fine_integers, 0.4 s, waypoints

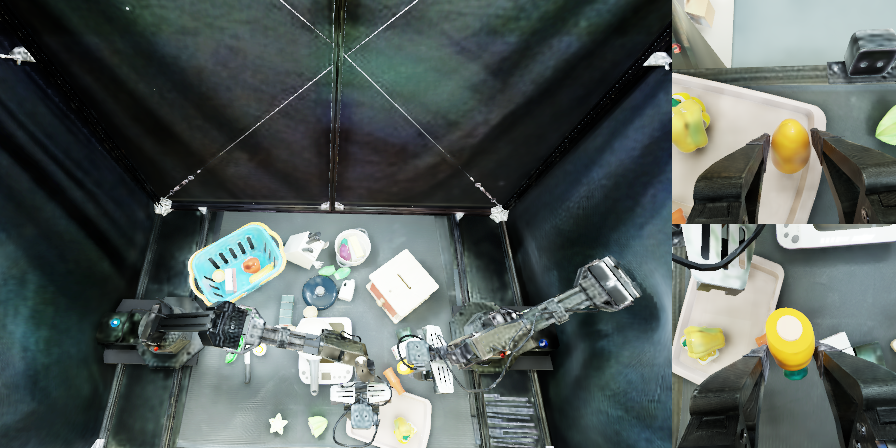R -98 -210 156, -14 53 -84, 99 6 -12, 33. L -220 -89 67, -68 -6 -73, -3 100 -6, 31. Camera -173 6 1137, 44 -2 -90, 1 -100 3
-9776,-21032,15627,-18321,-18693,-4040,3285,-22031,-8895,6688,107,-23884,807,3138

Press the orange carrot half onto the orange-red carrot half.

-9776,-21041,15656,-18336,-18701,-4019,2576,-17068,-3194,14860,5678,-24502,4041,2414
